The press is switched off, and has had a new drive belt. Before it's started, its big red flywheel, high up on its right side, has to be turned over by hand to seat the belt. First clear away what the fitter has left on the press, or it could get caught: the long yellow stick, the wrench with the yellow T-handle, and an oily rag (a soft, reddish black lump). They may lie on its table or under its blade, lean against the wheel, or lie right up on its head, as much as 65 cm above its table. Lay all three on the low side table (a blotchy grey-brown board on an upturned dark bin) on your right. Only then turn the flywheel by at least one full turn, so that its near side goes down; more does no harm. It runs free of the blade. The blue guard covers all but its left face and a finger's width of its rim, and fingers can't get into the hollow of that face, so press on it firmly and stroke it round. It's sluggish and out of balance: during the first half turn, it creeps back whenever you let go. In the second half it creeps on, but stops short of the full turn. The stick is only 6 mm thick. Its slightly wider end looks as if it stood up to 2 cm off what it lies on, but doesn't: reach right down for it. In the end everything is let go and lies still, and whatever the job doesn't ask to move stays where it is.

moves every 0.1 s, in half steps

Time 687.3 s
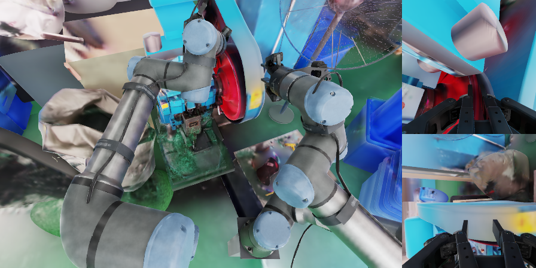C557 R551615382487549586517587453040 L520621419525561575557428540012

L509504493502502502500
L509504493
L508504495
L506506497
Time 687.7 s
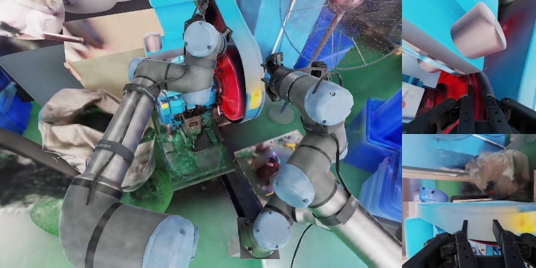C557 R551615382487549586517587453040 L520620418525560576557428539012

L506506497
L506506497
L506506497
L506506497
L506506499
L506506499
L506506499
L506506499
L506506499
L506506499
L506506499
L506506499
L507506495502502500500
L507506491504502500500
L509504485508502503500
L510502483510502505500
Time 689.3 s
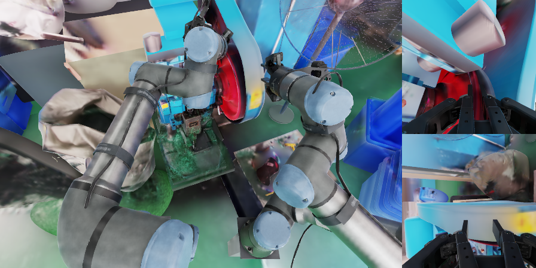C557 R551615382487549586517587453040 L520620416525558578558427536012

L512502479515502507500
L512502475517502508500
L512502473517500508500
L512504473516500505500
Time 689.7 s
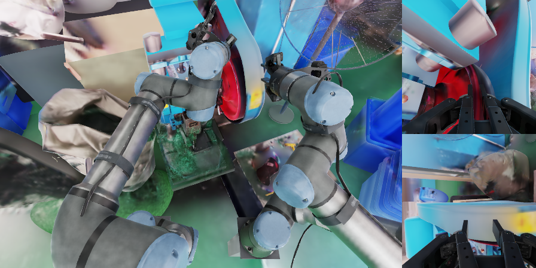C557 R551615382487549586517587453040 L522619412523549584561426527013

L510504481512500505500
L510506483512502505500
L509506485512502505500
L510508481512502505500
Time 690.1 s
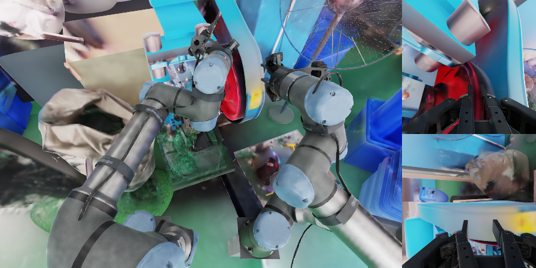C557 R551615382487549586517587453040 L523619409521542588563425521013

L509508487508500503500
L509508489506500505500
L507508489506500505500
L509508487508502505500
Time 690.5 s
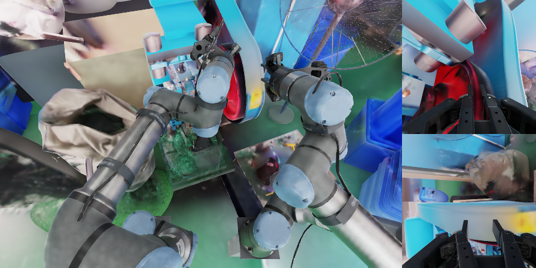C557 R551615382487549586517587453040 L524619407520538590565426517013

L509510487508502503500
L507510491506502503500
L507508493
L507510495502502502500
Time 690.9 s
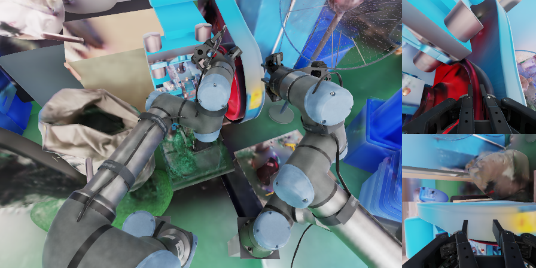C557 R551615382487549586517587453040 L524619406520534592566426513013

L507510493504500502500
L507510493
L507510493502500502500
L507510495502502502500
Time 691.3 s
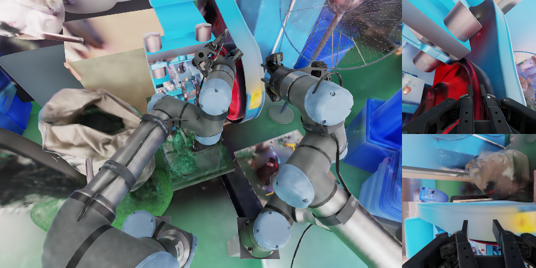C557 R551615382487549586517587453040 L525619405520532593566426511013

L507510495504502504500
L507510495
L507510495502500502500
L507510495502500502500
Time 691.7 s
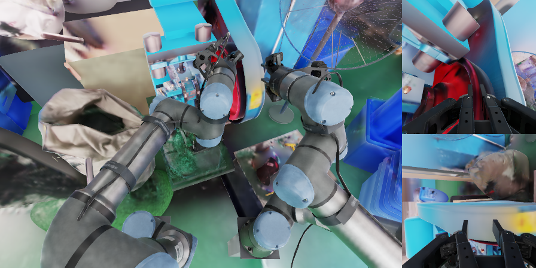C557 R551615382487549586517587453040 L525619404519529594567427509013

L507510495
L507510495502502502500
L507510495
L507510495502502502500
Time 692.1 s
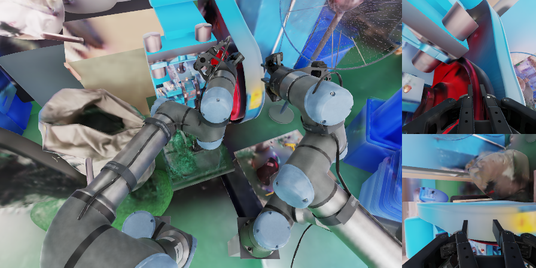C557 R551615382487549586517587453040 L525619403519527594568427508013

L507510495502502502500
L506510497
L504510498
L504510500
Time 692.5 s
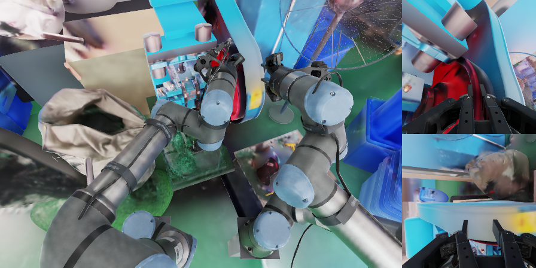C557 R551615382487549586517587453040 L525620402519526595568427506013

L504510500
L504510500
L504510500
L504510500
L504510500
L504510500
L504510500
L504510500
L504510500
L504510500
L504510500
L504510496500500502500
L507512495504500504500
L507514489508500505500
L509514487510500505500
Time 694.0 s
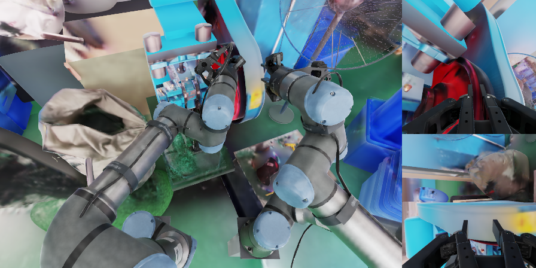C557 R551615382487549586517587453040 L526620401519522596569428503013

L510516481513500507500
L512516479515500507500
L512518477517502510500
L512520479515502507500
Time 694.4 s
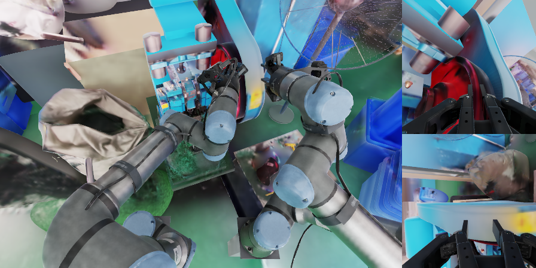C557 R551615382487549586517587453040 L527621397518512598572431496013

L509518485511502507500
L509518487510500505500
L509518489509500507500
L509518487511500507500
